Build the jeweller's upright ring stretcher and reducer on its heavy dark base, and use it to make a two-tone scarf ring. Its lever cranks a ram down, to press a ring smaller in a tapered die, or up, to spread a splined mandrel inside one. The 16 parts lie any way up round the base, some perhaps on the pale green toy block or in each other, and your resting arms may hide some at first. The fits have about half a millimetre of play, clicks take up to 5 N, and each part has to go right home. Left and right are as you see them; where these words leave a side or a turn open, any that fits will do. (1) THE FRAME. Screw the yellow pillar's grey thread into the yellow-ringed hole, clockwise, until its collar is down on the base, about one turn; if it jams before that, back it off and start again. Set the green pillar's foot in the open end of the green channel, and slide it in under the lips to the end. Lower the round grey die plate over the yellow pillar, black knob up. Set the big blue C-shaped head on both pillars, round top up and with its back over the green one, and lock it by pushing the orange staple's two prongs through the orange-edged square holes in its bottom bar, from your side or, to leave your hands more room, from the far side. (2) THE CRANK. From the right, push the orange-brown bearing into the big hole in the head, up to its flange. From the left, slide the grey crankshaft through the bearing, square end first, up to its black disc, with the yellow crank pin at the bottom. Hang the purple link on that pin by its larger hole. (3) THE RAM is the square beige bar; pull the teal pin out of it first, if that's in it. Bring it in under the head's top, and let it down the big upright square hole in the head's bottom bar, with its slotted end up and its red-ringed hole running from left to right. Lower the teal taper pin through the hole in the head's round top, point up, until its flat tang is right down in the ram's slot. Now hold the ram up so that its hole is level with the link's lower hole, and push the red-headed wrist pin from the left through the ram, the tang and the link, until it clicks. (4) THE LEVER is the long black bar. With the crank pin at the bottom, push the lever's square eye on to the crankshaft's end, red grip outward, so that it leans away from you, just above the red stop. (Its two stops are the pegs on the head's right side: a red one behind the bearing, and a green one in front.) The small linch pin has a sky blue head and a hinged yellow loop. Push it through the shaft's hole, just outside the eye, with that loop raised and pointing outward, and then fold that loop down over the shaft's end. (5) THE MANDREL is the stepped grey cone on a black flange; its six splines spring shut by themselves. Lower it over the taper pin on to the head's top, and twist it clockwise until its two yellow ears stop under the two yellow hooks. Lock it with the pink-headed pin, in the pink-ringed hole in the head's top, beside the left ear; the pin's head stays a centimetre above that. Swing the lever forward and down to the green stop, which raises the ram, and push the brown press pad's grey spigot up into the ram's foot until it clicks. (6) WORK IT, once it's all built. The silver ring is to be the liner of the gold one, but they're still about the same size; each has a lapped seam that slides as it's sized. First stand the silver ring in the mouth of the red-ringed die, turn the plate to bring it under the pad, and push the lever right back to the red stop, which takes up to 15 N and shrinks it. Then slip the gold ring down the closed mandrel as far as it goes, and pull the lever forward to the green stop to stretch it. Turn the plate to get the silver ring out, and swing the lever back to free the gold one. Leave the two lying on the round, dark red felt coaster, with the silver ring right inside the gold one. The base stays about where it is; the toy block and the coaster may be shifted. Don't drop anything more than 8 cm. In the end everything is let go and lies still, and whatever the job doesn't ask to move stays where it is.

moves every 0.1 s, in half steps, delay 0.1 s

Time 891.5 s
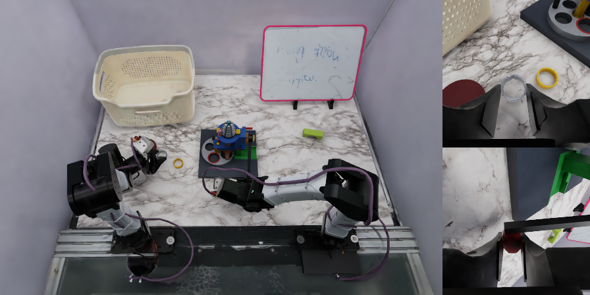C560 R534724343499577564503436577024 L451718372569526567569501428038

R506500501 L587472509497524500500
R506500501 L561490503490514497500
R506500501 L560494504493512497500
R504500502 L566496502495514496500
R506500501 L583500502496518498500
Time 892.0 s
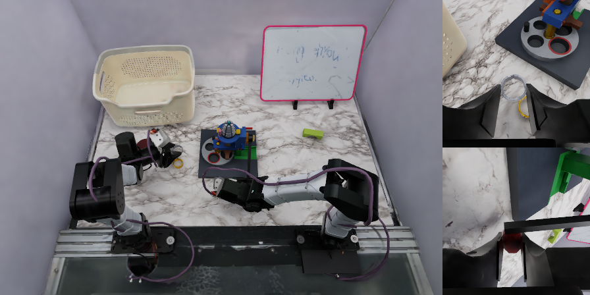C560 R534724343499577564503436577024 L466715372579527555557501418038

R506500501 L567496504499514498500
R506500501 L563492506502512499500
R506500501 L567488504505512497500
R504500502 L580490502505516497500
R504500502 L567490501504512495500
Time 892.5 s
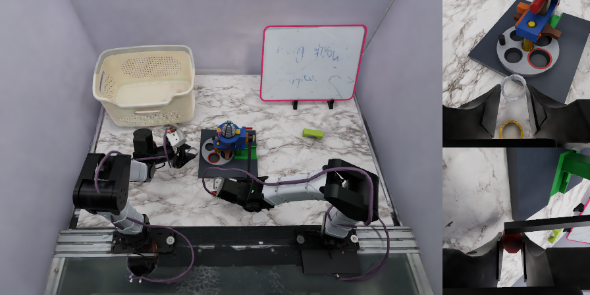C560 R534724343499577564503436577024 L482717370586528542544498410038

R504500502 L556488502505510497500
R504500502 L547484503506506495500
R506500501 L548486502506506495500
R504500502 L546486499504506495500
R506500501 L538486502504504495500
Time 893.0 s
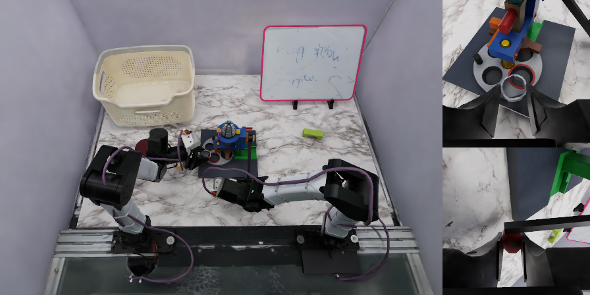C560 R534724343499577564503436577024 L493718367590528534536498407038

R504500502 L529484506505502497500
R504500502 L525484507505502497500
R506500501 L522486506505502497500
R504500502 L516488506
R504500502 L510496507
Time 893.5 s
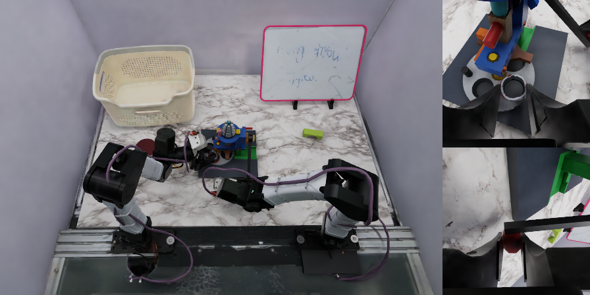C560 R534724343499577564503436577024 L497717367591528530532499405038

R504500502 L506500508504498495500
R504500502 L504500509504496495500
R506500501 L503494508504496495500
R504500502 L503488508504496495500
R504500502 L503486505504498495500
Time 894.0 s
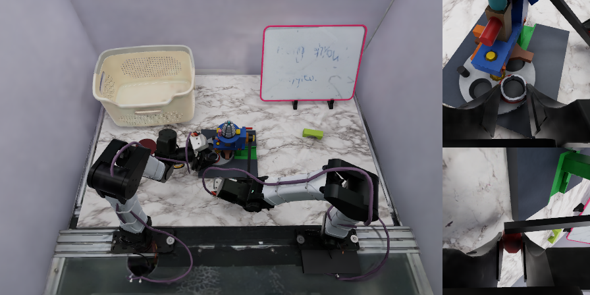C560 R534724343499577564503436577024 L498719367591527531532499405038

R504500502 L502488503
R504500502 L502490503
R504500502 L501492502
R504500502 L500496500
R504500502
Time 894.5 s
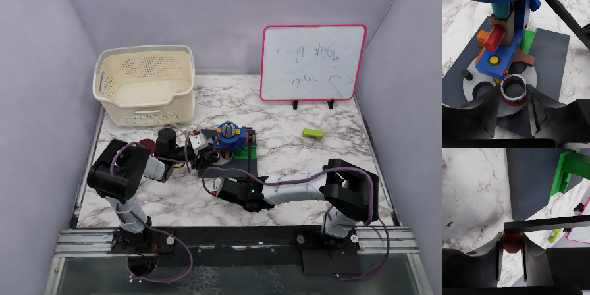C560 R534724343499577564503436577024 L498717368591525532533500406038

R504500502 L499502496
R504500502 L499504496
R504500502 L499506496
R504500502 L499506496
R504500502 L499506496
R504500502 L499506496
R504500502 L499506496
R504500502 L498514494501500504500
R504500502 L498522494503500505500
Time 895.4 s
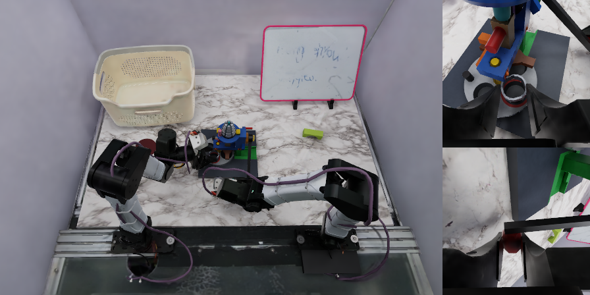C560 R534724343499577564503436577024 L498717368591525532533499406038

R504500502 L498518497503500505500
R504500502 L498512501505500504500
R504500502 L499502506507500503500
R504500502 L499502506508500501500
R506500501 L497504507508500501500
